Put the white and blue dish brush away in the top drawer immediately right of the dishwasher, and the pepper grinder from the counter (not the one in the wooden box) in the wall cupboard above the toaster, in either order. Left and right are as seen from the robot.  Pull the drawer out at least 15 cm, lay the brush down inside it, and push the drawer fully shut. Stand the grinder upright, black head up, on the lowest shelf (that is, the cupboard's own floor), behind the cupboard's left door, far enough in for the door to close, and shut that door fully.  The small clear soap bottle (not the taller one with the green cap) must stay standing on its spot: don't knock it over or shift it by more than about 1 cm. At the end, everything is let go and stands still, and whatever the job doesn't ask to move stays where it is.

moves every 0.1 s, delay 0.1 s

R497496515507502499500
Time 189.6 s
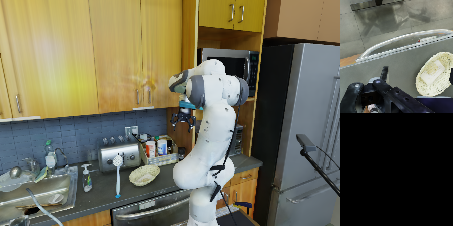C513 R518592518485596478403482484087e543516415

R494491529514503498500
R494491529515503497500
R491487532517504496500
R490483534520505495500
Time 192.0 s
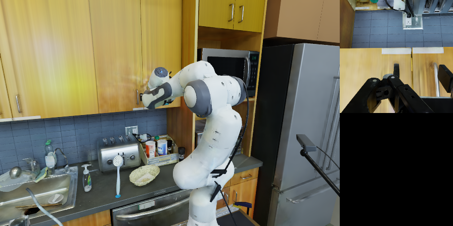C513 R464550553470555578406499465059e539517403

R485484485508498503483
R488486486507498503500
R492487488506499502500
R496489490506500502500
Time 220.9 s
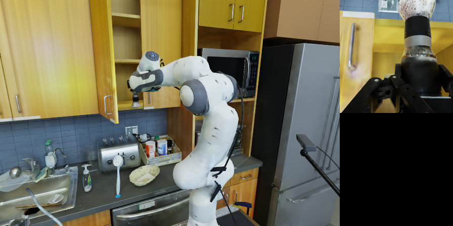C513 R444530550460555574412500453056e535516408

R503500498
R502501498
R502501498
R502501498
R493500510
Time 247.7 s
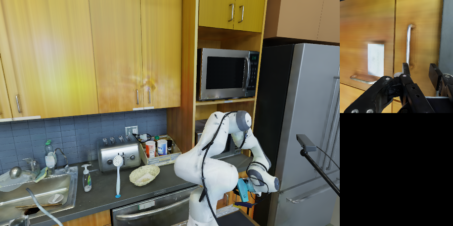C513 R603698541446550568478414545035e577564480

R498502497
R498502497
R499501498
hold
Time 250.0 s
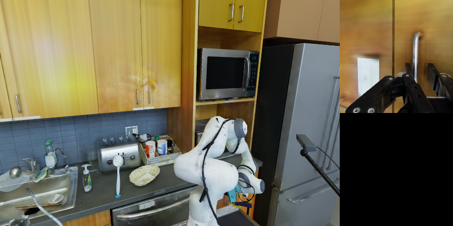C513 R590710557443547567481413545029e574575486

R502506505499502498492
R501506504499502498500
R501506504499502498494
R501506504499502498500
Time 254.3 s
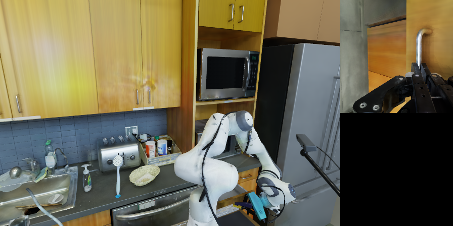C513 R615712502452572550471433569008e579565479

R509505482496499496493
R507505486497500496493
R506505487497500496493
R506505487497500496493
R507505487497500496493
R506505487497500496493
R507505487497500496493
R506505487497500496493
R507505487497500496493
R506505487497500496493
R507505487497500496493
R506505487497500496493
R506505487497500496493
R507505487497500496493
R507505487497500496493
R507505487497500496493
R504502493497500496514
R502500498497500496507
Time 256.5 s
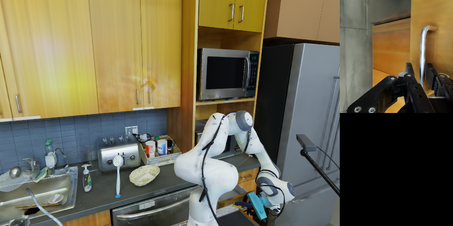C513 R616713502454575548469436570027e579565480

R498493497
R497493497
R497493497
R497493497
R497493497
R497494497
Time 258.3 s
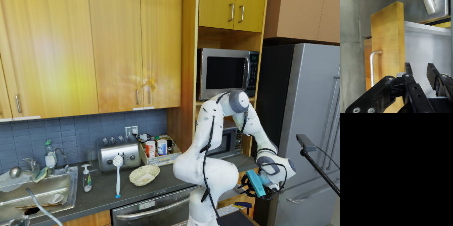C513 R606678500448573544474437573029e565537464

R470494507494500504500
R465493509494500505500
R474493509495500504500
R472492511495500504500
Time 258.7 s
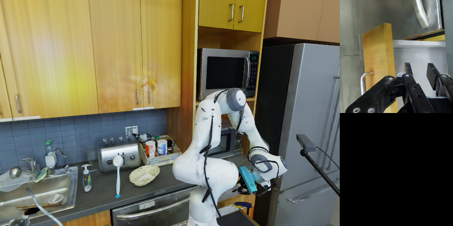C513 R595677503443572540477440576029e561534464

R469491511495501504500
R463490513494501505500
R472492511496500503500
R470491512496500503500
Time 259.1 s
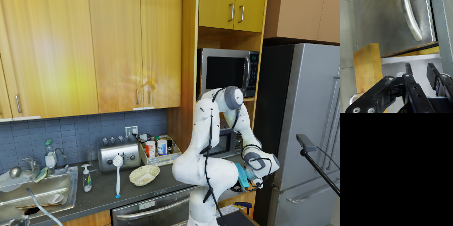C513 R585675506439570537481442579029e557532462

R468491513495500504500
R463490514494501505500
R473493511495500504500
R471493512495500503500
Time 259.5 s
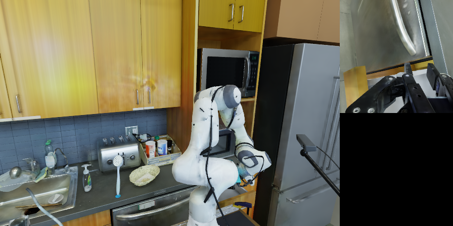C513 R574672509435568533484445582029e553529460

R469492513495500504500
R463491514494500504500
R472493512495500503500
R470492513495500503500
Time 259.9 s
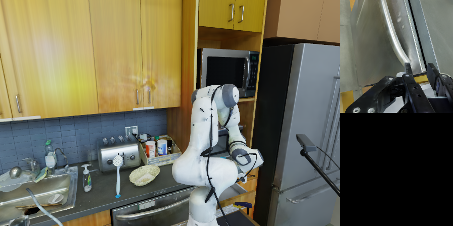C513 R563670512431566529486449585029e550528459

R468492514495501503500
R463491516494501504500
R472493515495501503500
R470493516495502503500
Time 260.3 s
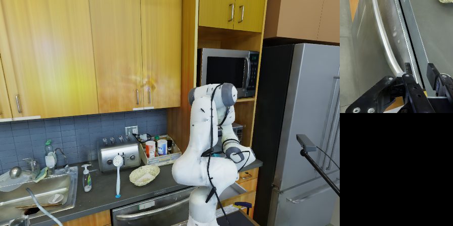C513 R552668514428565524487453587029e547526457

R468493517495502504500
R462492519495502505500
R471494517496502504500
R468493517496503504500
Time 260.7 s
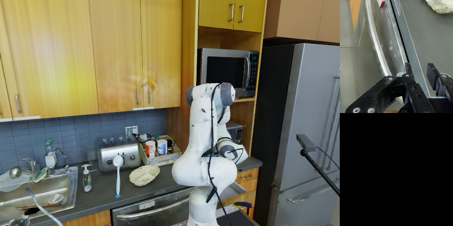C513 R542667517425563519488458590029e545526457

R465492517495503505500
R459490518494503506500
R468492516496503505500
R465491514496503506500
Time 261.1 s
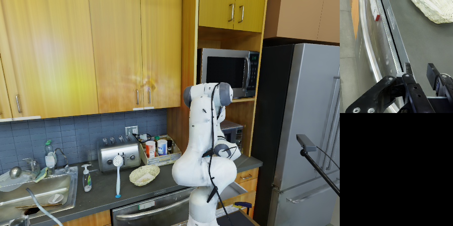C513 R532665519422561516489463592029e542525457

R463490513495503506500
R457488512494503507500
R466490511495502506500
R463489508495502506500
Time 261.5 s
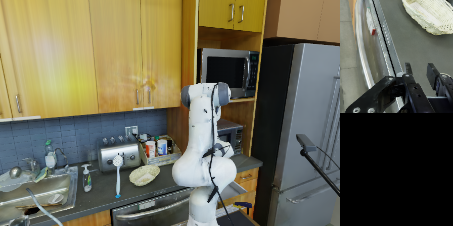C513 R521663521420558512491468594029e539525456

R461488506495502507500
R455486504494502507500
R465489505495502506500
R463488502495502506500
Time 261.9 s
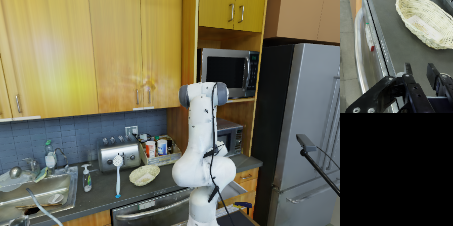C513 R510661521417556508491473596029e537524455

R461487500494503506500
R456486497493503507500
R465488499495502506500
R464487497495502506500
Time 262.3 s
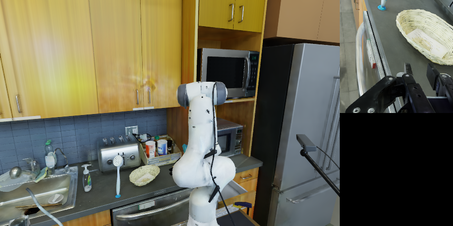C513 R499658518415553504491478597029e535524454

R462487497494502507500
R456485495493502507500
R464488498494502506500
R462488497494502506510
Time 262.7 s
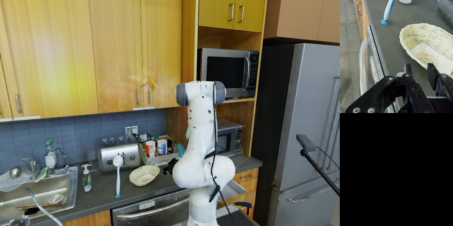C513 R489656515413549500491483598029e533523452

R460487497494502506510
R455485494493502507509
R464487497494502506500
R463487497494502506516
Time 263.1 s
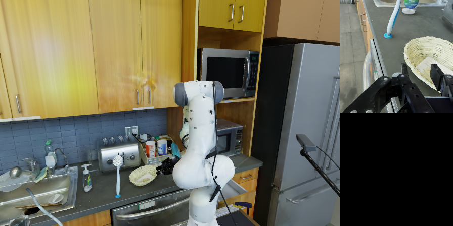C513 R478653512411546496490489599039e531522451

R461486497493502506516
R455485495492502507515
R463487497493501506500
R461487496493501506516
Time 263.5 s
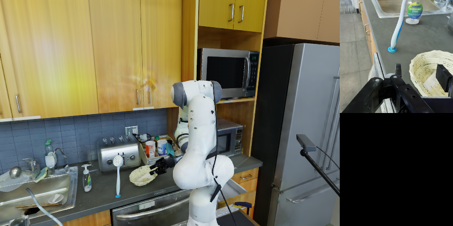C513 R468651509410542493489495599055e529522450

R459486497493501506516
R456485497492502507515
R462487499494502506500
R465488501494501505516
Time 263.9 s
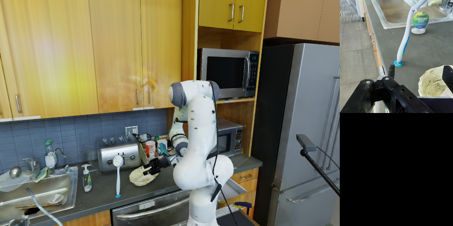C513 R458649505409539489488501599071e527522449

R469488504495502505516
R470488506495502505515
R472489507495502505500
R474490507496502505500
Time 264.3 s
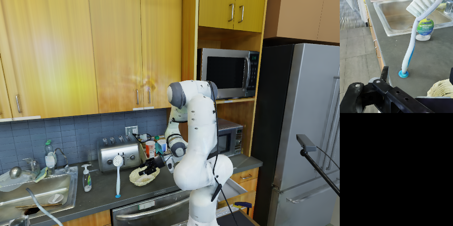C513 R451647502408536486487504599087e525522448

R477491509496502505500
R479492509496502505500
R480493510497502504500
R480494510497502504500
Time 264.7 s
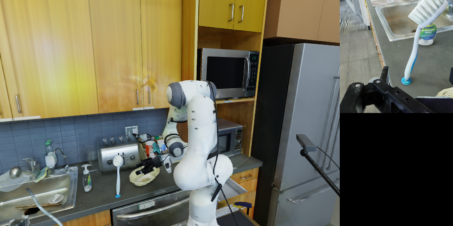C513 R447645501407535485486507599087e524522448

R479494510497502504500
R481495510497502504500
R484496511497502504500
R486497512498502504500
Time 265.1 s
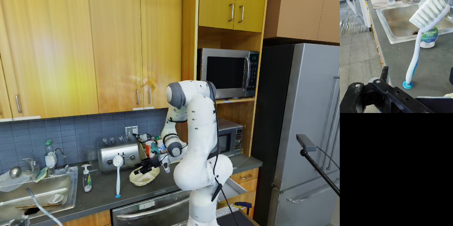C513 R445645500407534484486508599087e524522448

R487497513498503503500
R488497513498503503500
R488497513498503503500
R489499510498501503500
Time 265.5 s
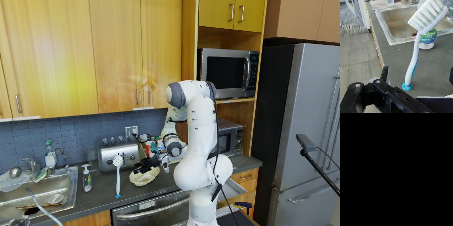C513 R444644501407533485487508599087e523522448

R492502507
R496505505
R499506503
R500505502
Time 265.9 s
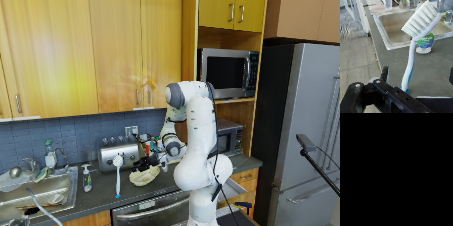C513 R442643503406531485487509599087e522523450

hold
hold
R502497500
R502497499
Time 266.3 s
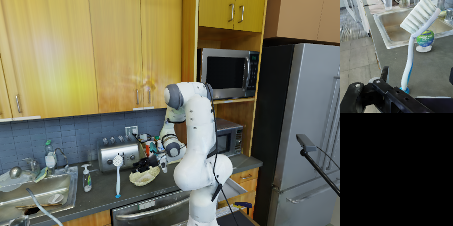C513 R441644504406531485487510599087e521524451

R502497499
R502497499
R502497499
R502497499
R501497498
R501498498
R501498498
R487502495501500500488
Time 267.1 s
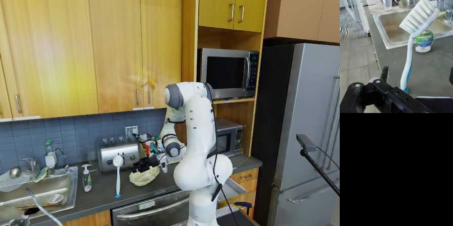C513 R442644504406530485487509599087e521524451

R473507491500500500488
R463512489500500499480
R459518488500500498491
R462522491500500497484
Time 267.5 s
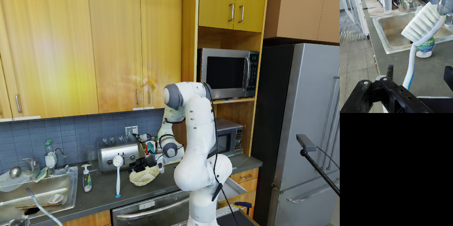C513 R435643502405529486488509599070e520524451

R465524495500500498493
R470524499500500498488
R474524501500500498495
R480522503500500498493
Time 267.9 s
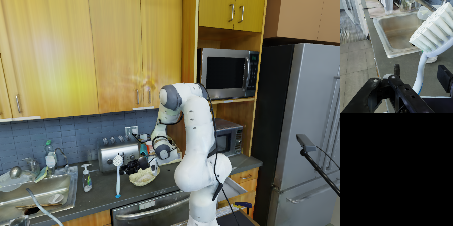C513 R426645499405529486488508599056e516525451

R484520504
R488517504500500498495
R490516504
R491515504500500497495
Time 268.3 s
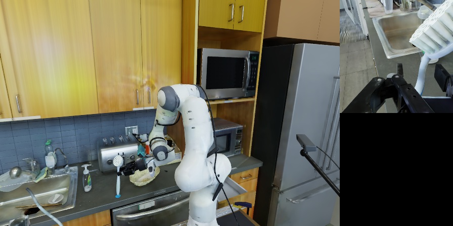C513 R423647499405529485487508599049e514526453

R491515503
R492515503499500497495
R492514502
R492514503499501498460
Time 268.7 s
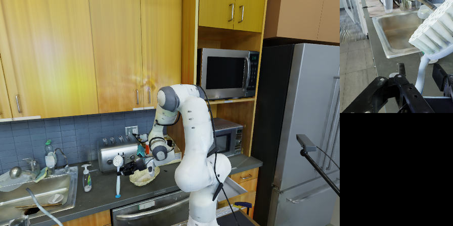C513 R423647499405529485487508599044e513527453

R493515503499501498460
R493513502499500498461
R495510502499500499477
R498506502500500499490
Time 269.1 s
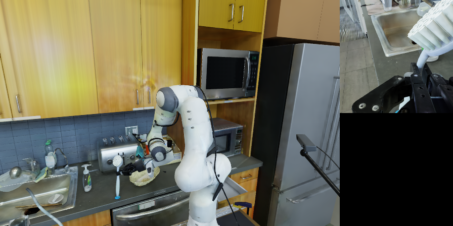C513 R421649499406530486488508599011e512528454

R501506501500500499490
R503506500499500499490
R503506500
R503506500
R503505500
R503505499
R504502500
R505498500
R508490500
R510481501
R514469501
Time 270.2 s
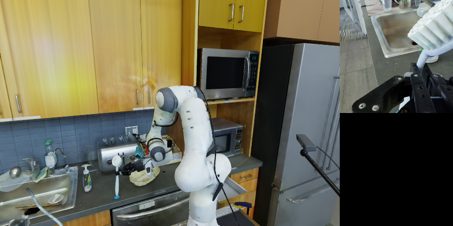C513 R420649500406530485488509599011e512528455

R518456501
R516456499
R515461496
R513470492
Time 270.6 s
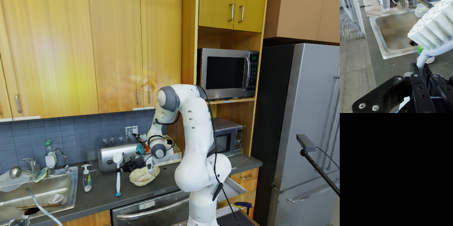C513 R421645503406531486489509599011e514526452

R512478490
R511482490
R511483491
R509482493
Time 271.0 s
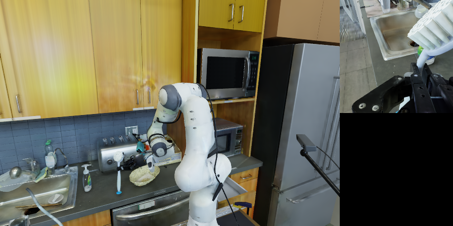C513 R423643502406532486488510599011e516524450

R506481496
R502483498
R500488499
R499495500
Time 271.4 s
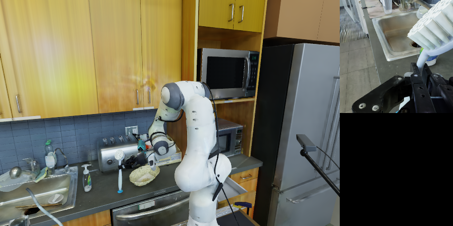C513 R425639500406531485488510599011e518522447

hold
R498504502
R498505502
R498505502
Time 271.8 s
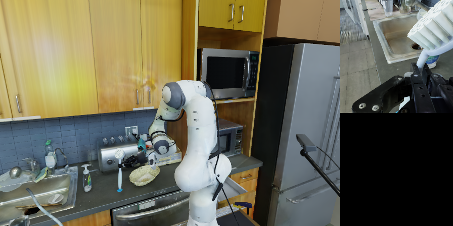C513 R425637500406531485488509599011e519522445

R498505502
R498505502
R498504502
R498503503
R498502503
R497501504
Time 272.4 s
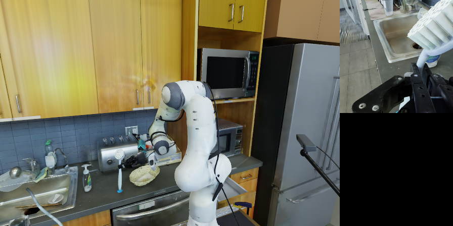C513 R425638499406531485488510599011e519522446

R498500503
R498500502
hold
hold
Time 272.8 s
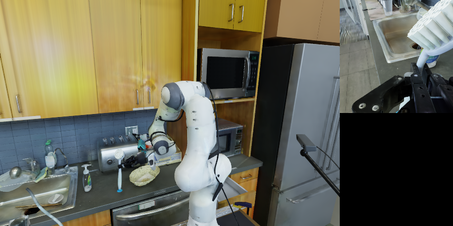C513 R424638500406531485488510599011e518522447

hold
hold
R515501494503497499490
R529503490505494498490
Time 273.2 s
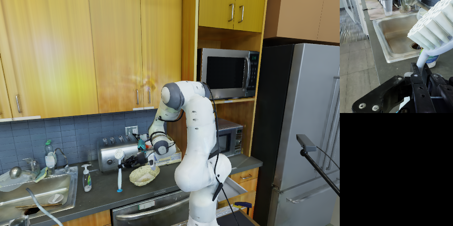C513 R425638500406531485487509599011e519523447

R542504486506491497490
R538501487504493498490
R541498485505493498490
R543495481506492497490
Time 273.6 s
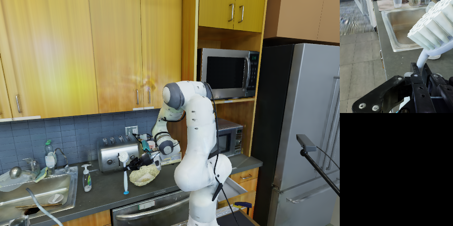C513 R434642498409534478479505598011e520522448

R547494478507491496490
R538491481506494498490
R539490481506494498490
R542492479506493498490
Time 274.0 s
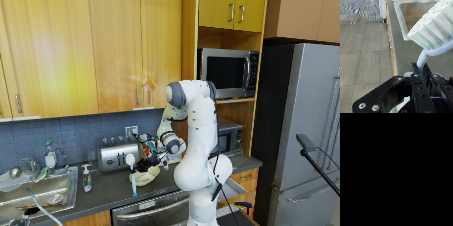C513 R445644495412539472470501595011e524521446

R547494478507491497490
R538492482506494498490
R538492483506493498490
R540493482507492498490
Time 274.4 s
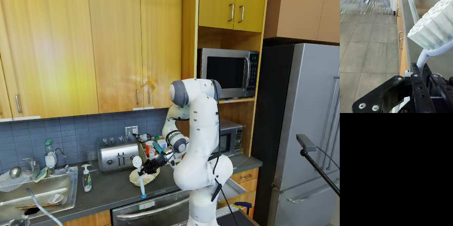C513 R457645490417544466461497592011e528520443

R545495482508491497490
R536494485506494498490
R537493487506494498490
R539494487507492498490
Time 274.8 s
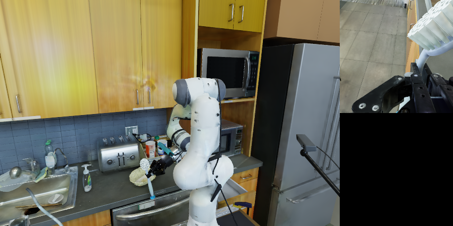C513 R469646487422549460452494587011e531519441

R545495487508491498490
R535494489507494499490
R536494491507494499490
R538495491507492498490
